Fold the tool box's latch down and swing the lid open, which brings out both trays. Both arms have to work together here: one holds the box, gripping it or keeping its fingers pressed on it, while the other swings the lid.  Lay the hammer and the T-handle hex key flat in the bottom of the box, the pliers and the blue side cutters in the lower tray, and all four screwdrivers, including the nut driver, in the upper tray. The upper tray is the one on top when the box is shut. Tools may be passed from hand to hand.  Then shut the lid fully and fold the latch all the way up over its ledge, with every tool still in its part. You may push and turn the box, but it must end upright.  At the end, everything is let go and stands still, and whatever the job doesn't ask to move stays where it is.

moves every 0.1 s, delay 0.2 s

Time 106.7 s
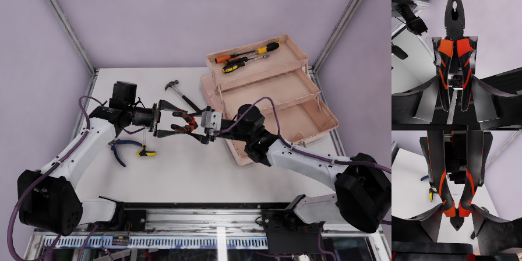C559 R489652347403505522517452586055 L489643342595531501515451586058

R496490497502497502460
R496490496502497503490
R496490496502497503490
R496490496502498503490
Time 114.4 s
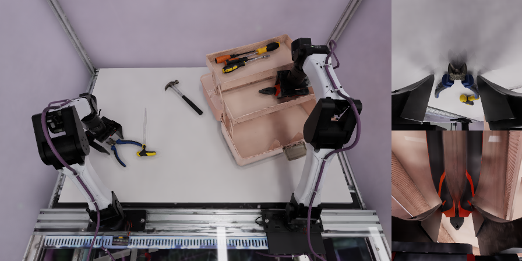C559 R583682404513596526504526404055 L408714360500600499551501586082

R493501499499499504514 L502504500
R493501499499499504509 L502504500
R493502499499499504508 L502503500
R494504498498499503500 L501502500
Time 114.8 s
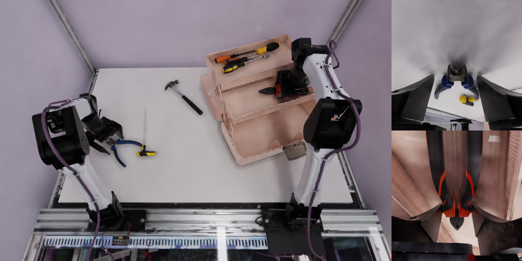C559 R583682404512596527504526404060 L408715360500600499551500586082

R496505498 L501502501
R497505498 L501502500
R498505498 L501501500
R499505498
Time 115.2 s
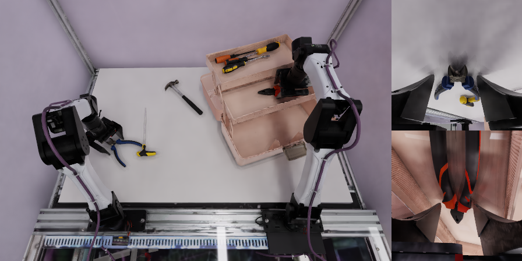C559 R582681404510596527504527404064 L408715360500600500551500586082

R499505498
R500505499
R501504499
R501503499
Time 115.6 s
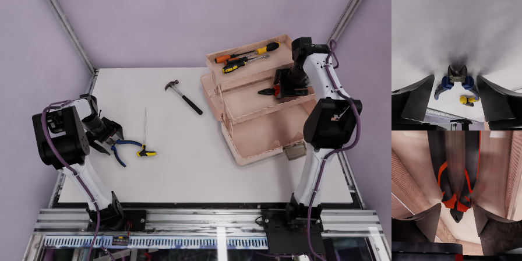C559 R581681404509596527504526404063 L408715360500600500551500586082

hold
hold
L501501500
L501501500
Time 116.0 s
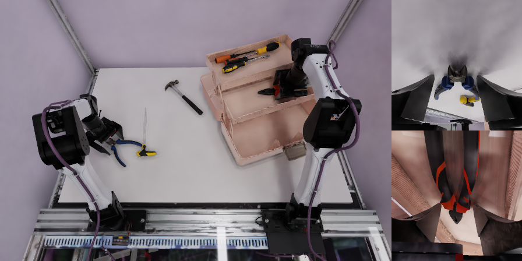C559 R581682404508596526504525403063 L408715360500600500551500586082

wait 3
R501492499502500499500 L501502500500500500469
R501484499504501499500 L501502500500500500468
R501472498507501499500 L501501500500500500460
R501460496510501499500 L500499500500501501460
R494443489514499502500 L500499500500501501460
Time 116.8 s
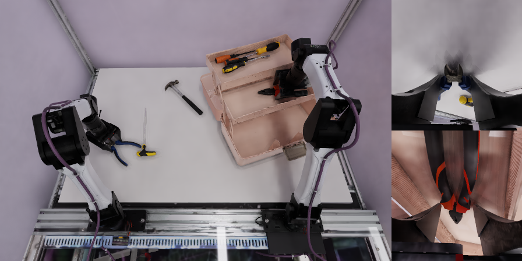C559 R581682404508596526504525403063 L409715360501600500550500586050

R487428482518497505500 L499499500500501501460
R464427466520491515500 L499499500500501501460
R443432455520486524500 L499499500500501501460
R421441452521478534500
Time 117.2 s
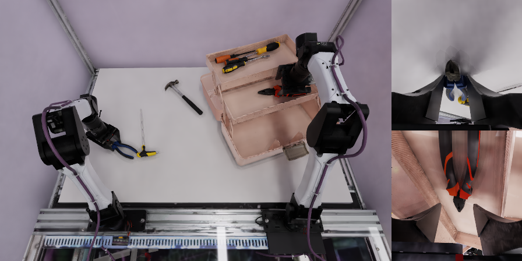C559 R580671401507593535504535406063 L409715360501600500550500586042

R406443457525472540500
R397444467529466545523 L499488500
R395442472532461547523 L499478500
R398439474535455546518 L504464500501500499490
